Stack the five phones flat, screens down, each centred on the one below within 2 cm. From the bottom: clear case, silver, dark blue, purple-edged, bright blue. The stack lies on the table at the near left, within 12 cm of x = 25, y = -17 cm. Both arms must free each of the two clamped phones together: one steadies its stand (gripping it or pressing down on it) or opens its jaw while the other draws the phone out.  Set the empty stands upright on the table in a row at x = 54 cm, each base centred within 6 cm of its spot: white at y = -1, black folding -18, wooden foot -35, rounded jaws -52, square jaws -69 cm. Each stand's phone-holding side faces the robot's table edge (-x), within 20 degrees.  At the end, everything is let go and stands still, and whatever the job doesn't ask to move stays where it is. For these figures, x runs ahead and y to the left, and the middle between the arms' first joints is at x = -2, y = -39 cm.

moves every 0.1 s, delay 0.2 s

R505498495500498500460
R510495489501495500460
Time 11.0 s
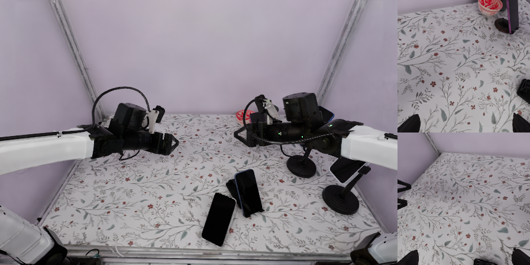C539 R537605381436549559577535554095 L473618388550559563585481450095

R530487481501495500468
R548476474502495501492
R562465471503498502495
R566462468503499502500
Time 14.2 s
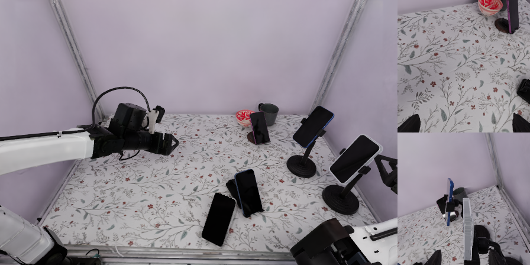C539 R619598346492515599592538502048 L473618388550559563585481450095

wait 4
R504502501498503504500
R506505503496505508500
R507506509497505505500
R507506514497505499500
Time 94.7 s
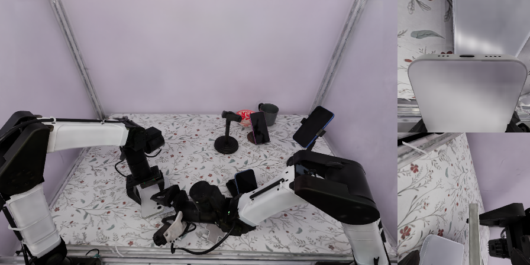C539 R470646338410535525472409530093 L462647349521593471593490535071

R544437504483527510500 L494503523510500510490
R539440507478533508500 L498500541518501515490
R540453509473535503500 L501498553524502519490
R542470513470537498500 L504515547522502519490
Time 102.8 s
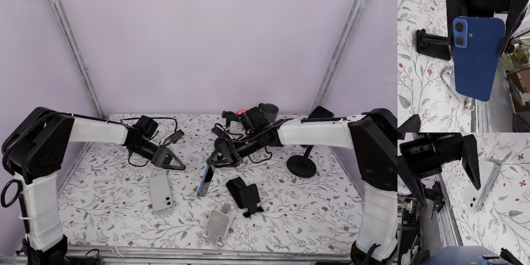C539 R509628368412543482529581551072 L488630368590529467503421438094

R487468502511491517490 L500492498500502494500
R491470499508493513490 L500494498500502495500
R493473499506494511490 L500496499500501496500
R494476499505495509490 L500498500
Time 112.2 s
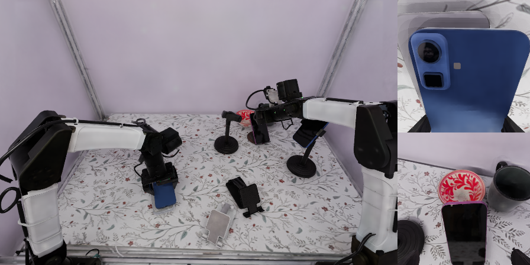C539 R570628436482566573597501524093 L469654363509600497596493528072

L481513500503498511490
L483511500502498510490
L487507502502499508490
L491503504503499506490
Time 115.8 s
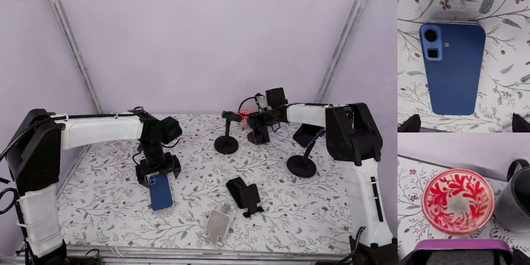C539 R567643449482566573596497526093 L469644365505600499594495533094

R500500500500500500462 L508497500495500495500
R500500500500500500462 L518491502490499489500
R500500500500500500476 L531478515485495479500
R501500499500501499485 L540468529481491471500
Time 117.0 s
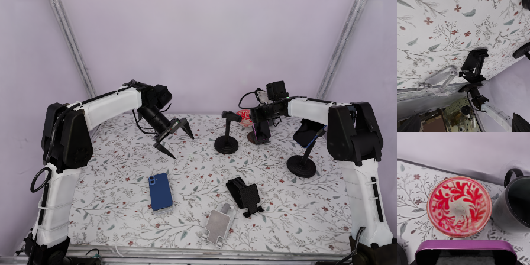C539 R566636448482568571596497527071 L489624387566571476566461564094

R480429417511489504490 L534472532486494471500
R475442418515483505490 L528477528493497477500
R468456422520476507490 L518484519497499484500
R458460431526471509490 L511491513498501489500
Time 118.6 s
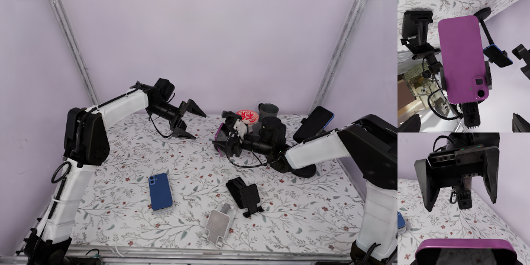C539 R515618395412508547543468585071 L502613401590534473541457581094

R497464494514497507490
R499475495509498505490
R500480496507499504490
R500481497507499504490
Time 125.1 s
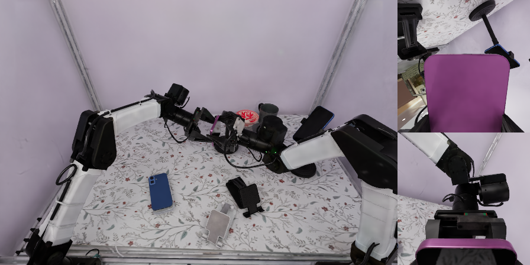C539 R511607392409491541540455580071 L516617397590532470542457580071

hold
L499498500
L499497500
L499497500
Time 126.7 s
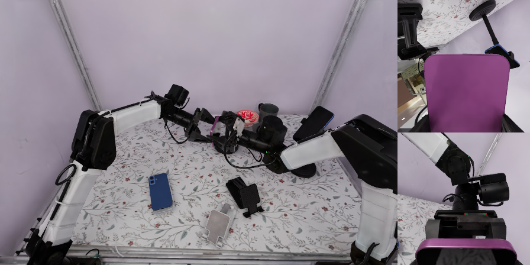C539 R511607392409491541540455580071 L516617397590531470541457580071

R500500500500500500520
R500505503497501499500 L500498499
R500506505496502499500 L500498499
R501506505496502499500 L500498499
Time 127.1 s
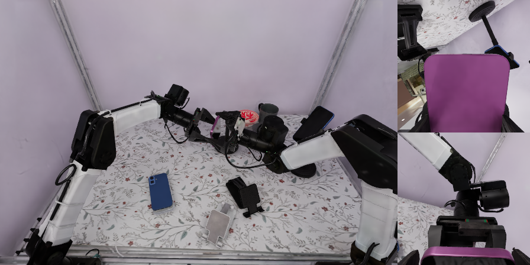C539 R510605391408488538539453579093 L516617397590532471541457580071

R500506504497502499500 L500498499
R500506504497502498500 L500498499
R507507498498500498500 L500498499
R514507493498499499500 L500498499
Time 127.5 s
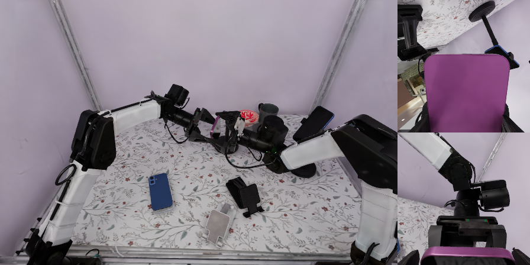C539 R510605391408489538539454580093 L516617397590532471541457580071

R534506491498503500500 L500498499
R552506489498508501500 L500498499
R564499480493517502500 L495504499508502502490
R566489471489524503500 L489511499515502505490
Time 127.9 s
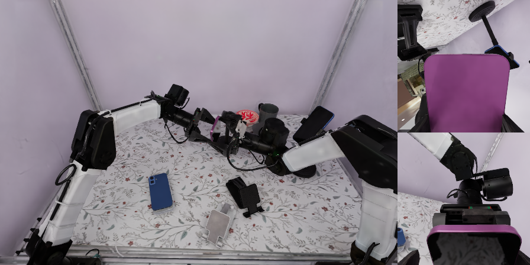C539 R514611391409494541539458582093 L516617397590532471541457580071

R554492460483529503500 L472520491520504516490
R544502459478532502500 L457527483522504526490
R532523461472532501500 L441531473523505536490
R530543466468533498500 L429535467523506543490
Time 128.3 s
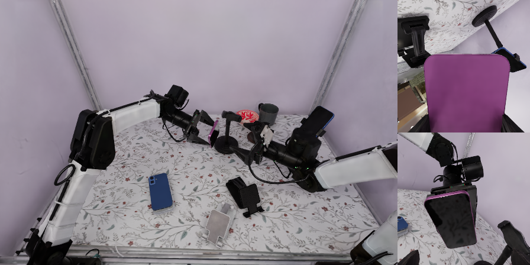C539 R532608381419497559556467576093 L513620395587540472546451574071

R532558470466535498500 L424538466524507546490
R533563469466535497500 L423541467525507548490
R532569465468534497500 L425543470526508549490
R532572462469533496500 L429543472526508549490
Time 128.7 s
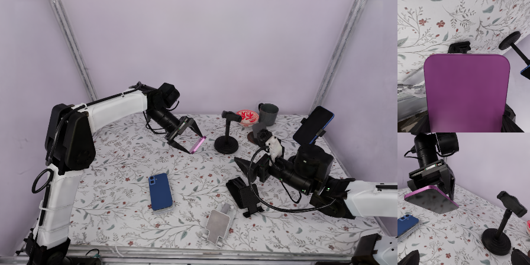C539 R535612366435512575574488566093 L495623386568571482565453560071

R532575461474529493500 L434542475528508549490
R533575463478525490500 L434542479528507549490
R533563473485520489500 L443547483528508545490
R531551482490515489500 L453551487527509541490
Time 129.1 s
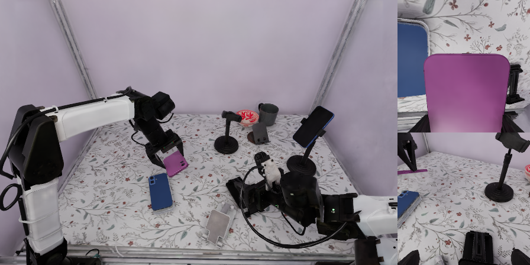C539 R537628352452537579586503551093 L477631373532595498585472544071

R527532492495511493500 L468555497522507531490
R521519498498508495500 L479556506517504523490
R516513500500505496500 L487544516513501514490
R514510500501504496500 L491535519511499510490
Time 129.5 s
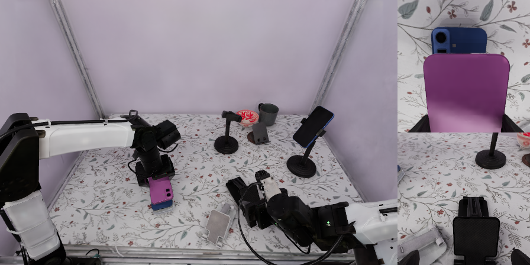C539 R541640346463549579591503541093 L466644362502599514595494530071

R512509500501503496500 L491528515507499509490
R512510500501503495500 L489524511505498510490
R510508500501502496500 L487521508503498510490
R507506500501501497500 L486520506502498511490
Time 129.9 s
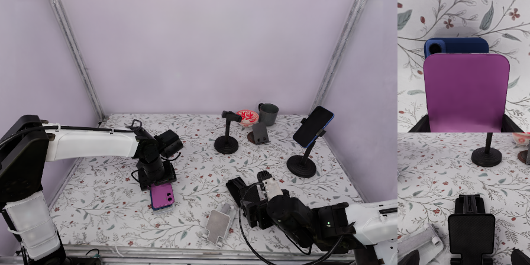C539 R543641346466549580592502538093 L467649365501598522596493528071

R503502500 L485521505502498511490
L485521505502498511490
R499498500 L486518504501499510490
R498498500 L489511503502499507490
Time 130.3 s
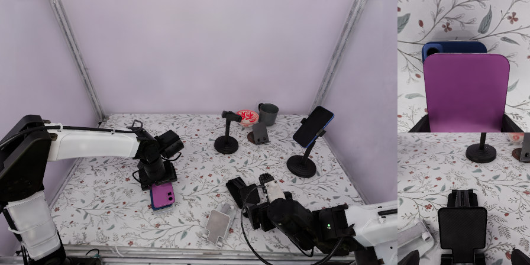C539 R546644346469550581593499537093 L467651366499597523596494529071

R498498500 L494503504502499504490
R499498500 L497499503
R499498500 L497498502
R499498500 L498499501
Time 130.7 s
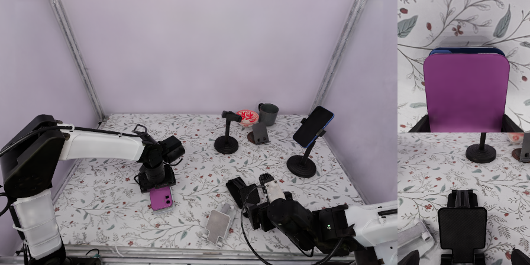C539 R546644346469550581593499537093 L464655366493597523596500529071

R499498500 L498499501
R499498500
hold
hold
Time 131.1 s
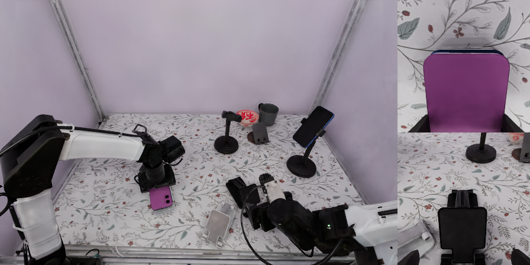C539 R546644346469550581593499537093 L464655367492597524596501529071

R495502504500499500500 L500499500500500500524
R492506508499498499500 L500499499500500500524
R489510515 L500499499500500500520
R486513520 L502500497
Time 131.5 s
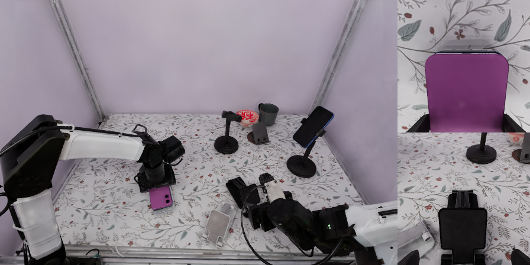C539 R545644346469550581593498537093 L463655367491596525596501530083

R483511524499498503500 L502493497
R479508525500497505500 L502486496
R478503523501497507500 L503473495
R477500522501498508500 L504461496
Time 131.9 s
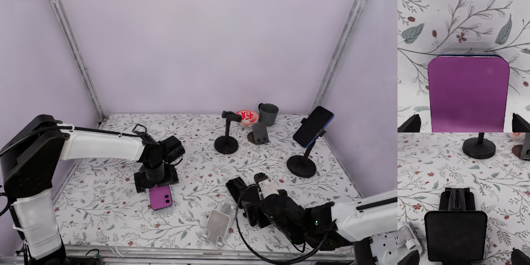C539 R545650352473553580593494536093 L463655368490596526595502530094

R480496515501498508500 L503453501501498496500
R484495510500498506500 L498452503502496495500
R486493505500497506500 L491462504502495496500
R488493504500498505500 L487470506501494497500
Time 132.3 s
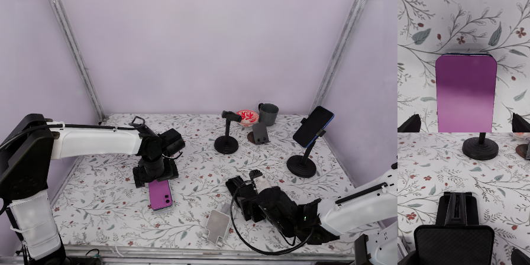C539 R543652357472552581593495535093 L464646368491596527595500531094

R489494504500498504500 L489480506501495498500
R490495504500498504500 L494486504501497498500
R491495504500499504500 L499489501
R494498502 L501490501
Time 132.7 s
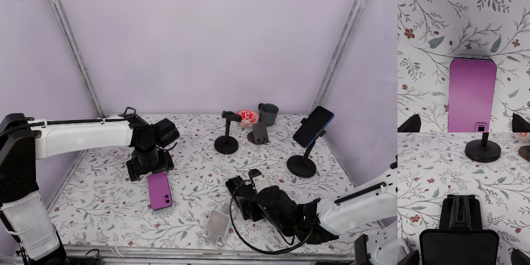C539 R541651357470551581593497537093 L460640369491596527594499535094

R497501501 L501490501
L501490501
L502491501
L502493501
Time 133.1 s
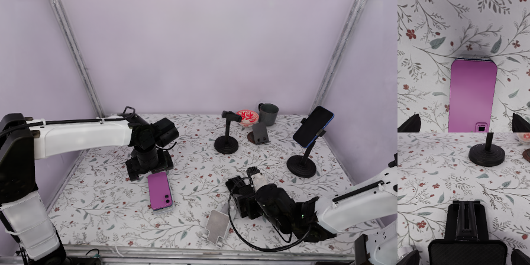C539 R539650358468550580593500537093 L460639369491596527593499536094

L502497501
hold
hold
hold
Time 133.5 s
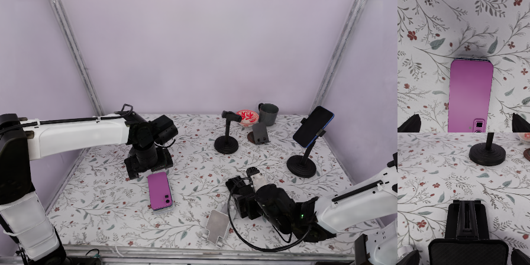C539 R539651358468550580593500538093 L460637370492596528593497536094

R501500500500500500460
R501500500500500500460
R501500500500500500473
R501500499500500499484
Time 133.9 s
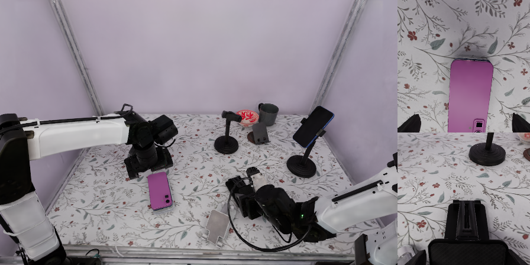C539 R539650358468550580593500537074 L460637370492596528593497536094

R501500499500500499484
R501500499500500500484
R500493499
R500487499
R497472501500499499490
R493459504
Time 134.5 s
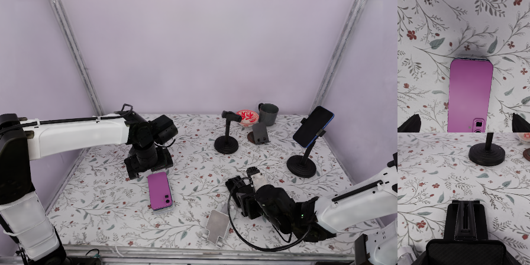C539 R540650358468550580593500537069 L460637370492596528593497536094

R475453523
R462455540501501502490
R451473554501503500490
R446489557500504498490
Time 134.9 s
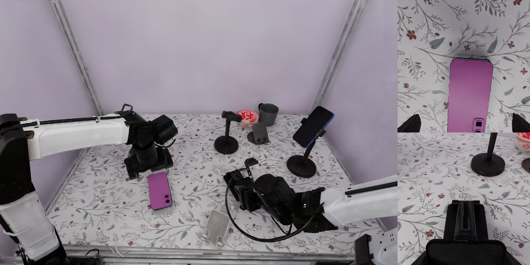C539 R536640361467550580593501537069 L461637370492596528593497536094

R444502556500505497490
R444504557500505498490
R446509556501506500490
R450514554502507501490
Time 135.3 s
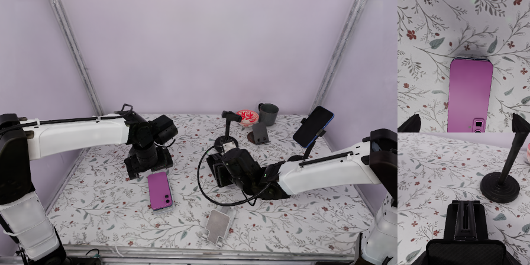C539 R518638379472552581594499533069 L461637370492596528593497536094

R468524537502506501490
R484530521502505500490
R498523509502505500490
R499510508504504503490
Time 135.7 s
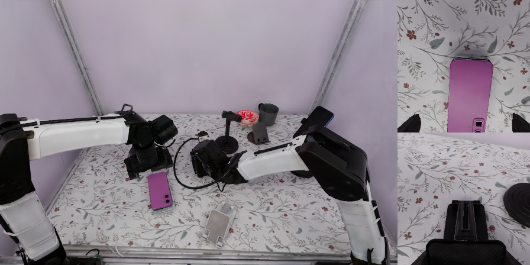C539 R503647394476553581595498530069 L461637370492596528593497536094

R501506505503503502490
R501506503502503501490
R502505502
R503506502
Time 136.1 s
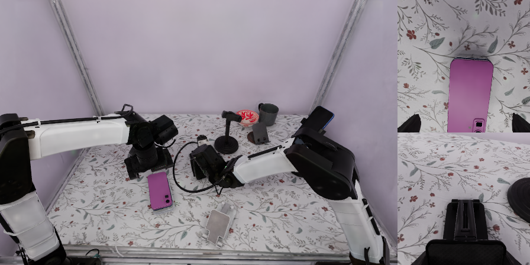C539 R502650395476551582596499528069 L461637370492596528593497536094

R503506502
R503506502
R503505501
R503505500
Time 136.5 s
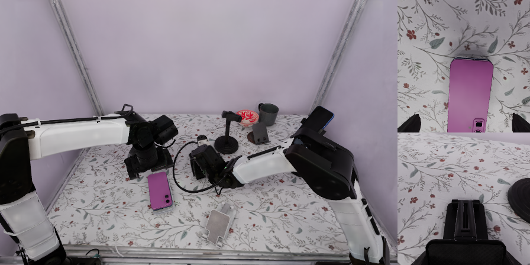C539 R502651396476551583596500527069 L461637370492596528593497536094

R503505499
R503505499
R502505498
R502505498
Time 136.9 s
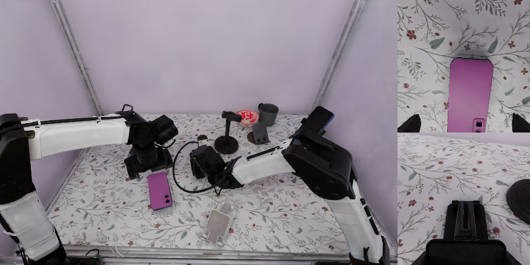C539 R502650396477549584597501526069 L461637370492596528593497536094

R502505498
R502505498
R502505498
R502505498
R502505498
R502504498
R502504498
R502504499
R502504499
R502504498499499498526
R502504499499499498526
R502504499499499498521
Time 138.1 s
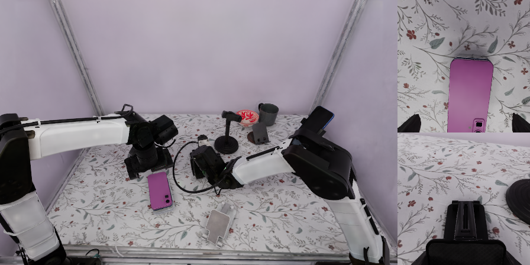C539 R502651396478549584597500525070 L461637370492596528593497536094

R497492501
R494483503503499505500
R494483504504499506500
R494483504504499506500
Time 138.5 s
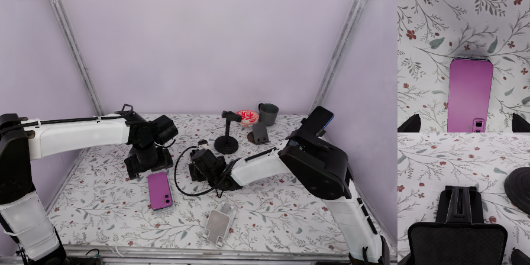C539 R504656395481554582597495525093 L461637370492596528593497536094

R494484503504499505500
R498478496503501505500
R502474488503502505500
R507468471501500503500
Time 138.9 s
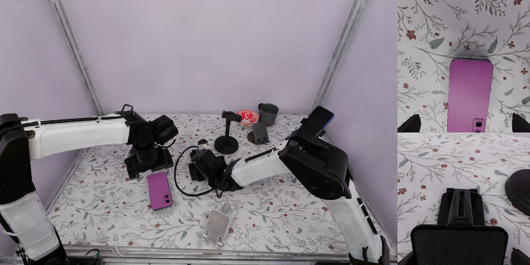C539 R504655395480553583597497526093 L461637370492596528593497536094

R510465458501499502500
R526474457500497500500
R544485463499496498500
R565501488498498498500 L508500505501499500500
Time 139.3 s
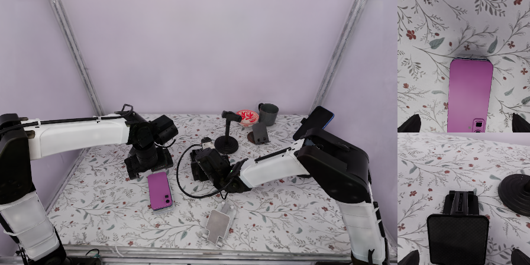C539 R506647388477550583596499528093 L461637370492596528593497536094

R571508509498498500500 L516499510502498501500
R567508530497497502500 L539499521507499504500
R561507539496496502500 L555500528511500508500
R551501548494494502500 L571502528519504512500
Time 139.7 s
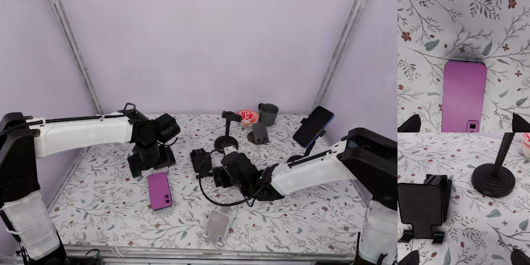C539 R528647383479554582596497527093 L464637373493595529593495537094

R545499553491493501500 L576503526524507516500
R539496559488492499500 L570503521525507516500
R533493565485492498500 L566502521525506515500
R527497565482492496500 L541499516519503512500
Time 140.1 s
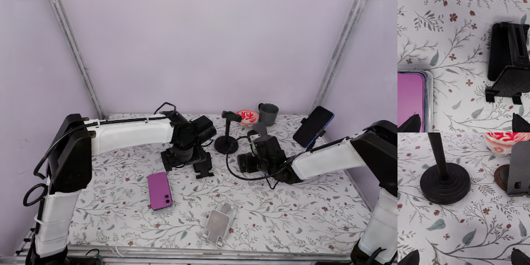C539 R551647399482558579597499523093 L490639382490589545595495530094

R527508557477492494500 L521497511513501511500
R526513545475493493500 L500495504507499510500
R525512536475494494500 L493491502505499508500
R520513520478495496500 L490494499503499507500
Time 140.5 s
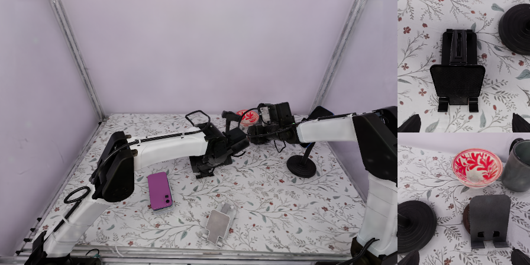C539 R563638426483563576597499523093 L509642386488579560597496524094

R516514508481496497500 L490497497502500506500
R507520494484496498500 L492497497502500505500
R500521490487496499500 L493497498502500505500
R496520491490497500500 L493498498502500505500
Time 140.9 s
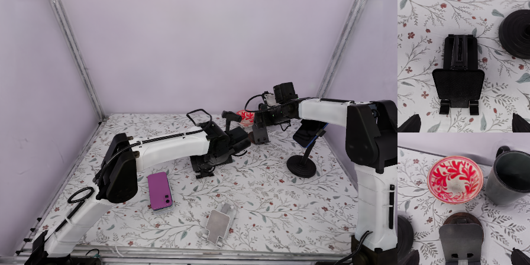C539 R572635437485572567597498523093 L508640387486578561597498525094

R495517494493497501500 L494499498501500504500
R495514497494498501500 L496499498
R494513498495498502500 L498500498
R495511499495498501500 L499500498
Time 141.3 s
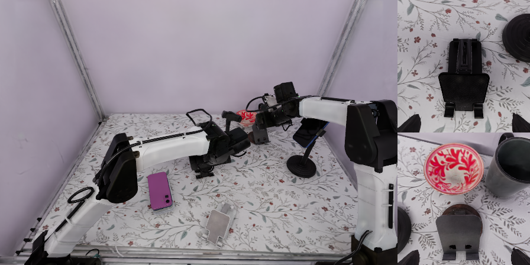C539 R572637435485576563597498525093 L506640387483576562597501525094

R496507499497499501500
R498501499 L501499499
R499498500 L502497499
R499497500 L502497500
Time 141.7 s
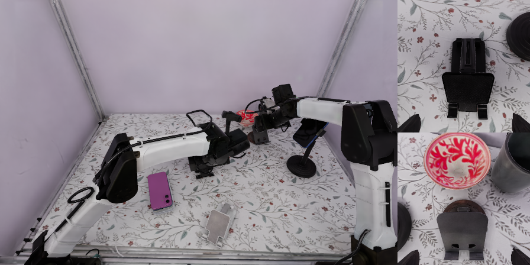C539 R571641434484579559596500526093 L505641387481576562597503525094

R500497501 L502497500
R500497501 L502497500
R500497501 L502497500
R500497500 L502497500
R500497501 L502497500
R500497501 L502497500
R500498501 L502497500
R499503504501499500500 L500502505
R497508508 L499507510500502499500
R495514513502498500500 L497513516
R493521517 L496517521500503498500
R493528519 L495519526500502497500
